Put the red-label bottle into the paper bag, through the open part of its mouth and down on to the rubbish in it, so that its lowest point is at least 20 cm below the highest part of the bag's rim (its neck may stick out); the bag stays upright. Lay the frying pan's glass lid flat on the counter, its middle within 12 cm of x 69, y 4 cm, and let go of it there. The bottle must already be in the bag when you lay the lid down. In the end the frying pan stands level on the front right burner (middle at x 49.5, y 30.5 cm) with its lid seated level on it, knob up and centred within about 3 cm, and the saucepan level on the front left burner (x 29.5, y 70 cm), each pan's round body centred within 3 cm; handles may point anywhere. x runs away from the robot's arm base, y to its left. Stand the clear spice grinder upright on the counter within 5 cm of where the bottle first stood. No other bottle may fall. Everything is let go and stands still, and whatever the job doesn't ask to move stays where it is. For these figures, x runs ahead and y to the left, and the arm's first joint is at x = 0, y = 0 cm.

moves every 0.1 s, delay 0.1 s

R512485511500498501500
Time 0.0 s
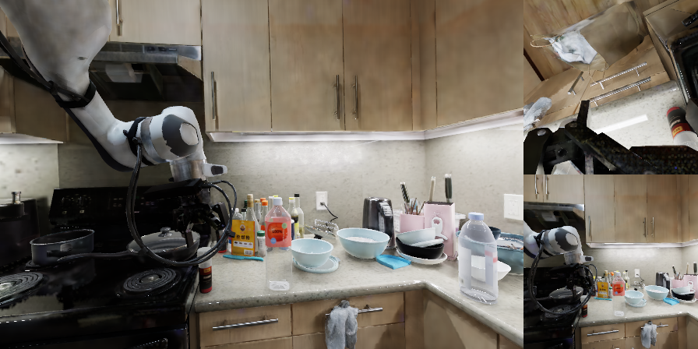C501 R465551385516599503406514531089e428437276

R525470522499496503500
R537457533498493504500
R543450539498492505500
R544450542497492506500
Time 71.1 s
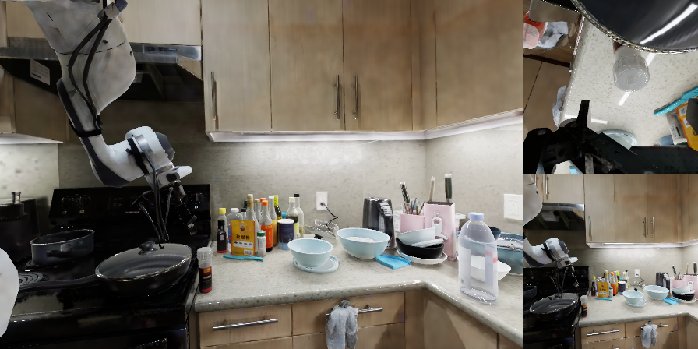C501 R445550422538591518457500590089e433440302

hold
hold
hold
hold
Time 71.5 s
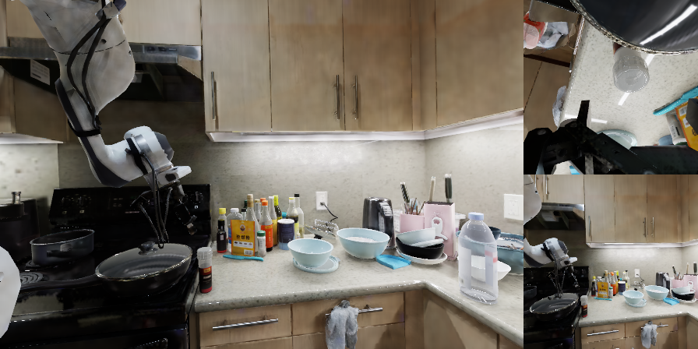C501 R444550421538591518456500590089e433440302

hold
hold
R504515503
R508529507500499500500
R511542511
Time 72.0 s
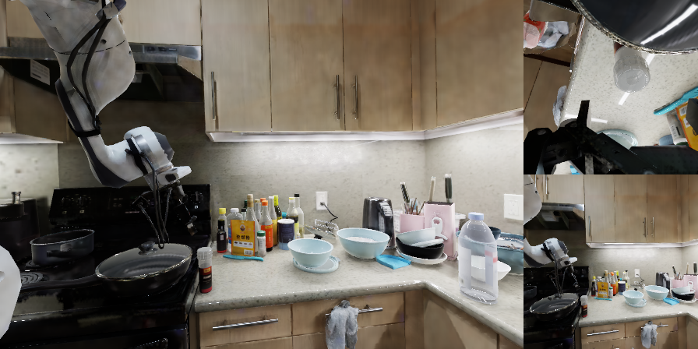C501 R445551421538591518456500590089e433441303

R508539512
R510542514500499501491
R512543515500499501491
R515545517501499501493
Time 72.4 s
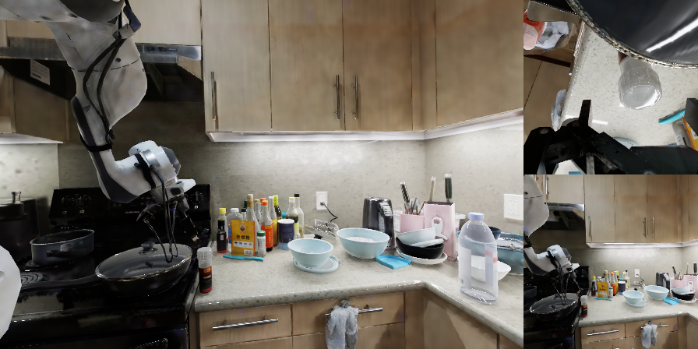C501 R448562422539590518456501590083e435443309

R512537516
R507525515
R503513514
R501505513
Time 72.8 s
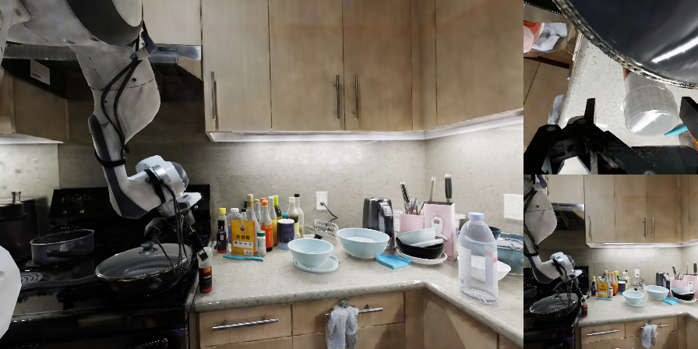C501 R452571423539590518455502589080e436446315

R500502511
R501502508501500502460
R501503505500500501460
R500503502500500501460
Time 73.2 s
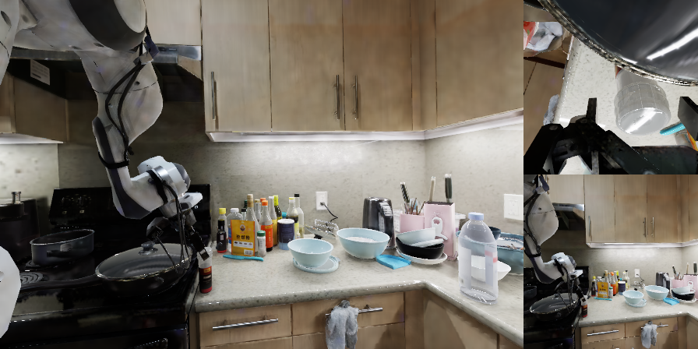C501 R452571426538590519455500589072e437447316

R499503501500500501460
R498501500500500501460
R499500499499500500460
R499500498499500500460
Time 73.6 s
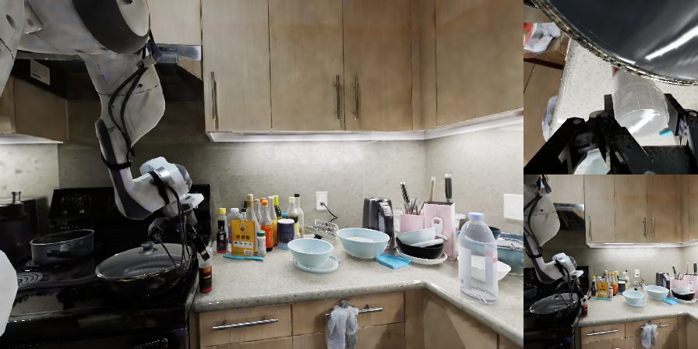C501 R452572427538591519455500590050e437447317

R499500498499500500460
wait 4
R506484499499494500490
R512468500499488500490
R526463501500483500490
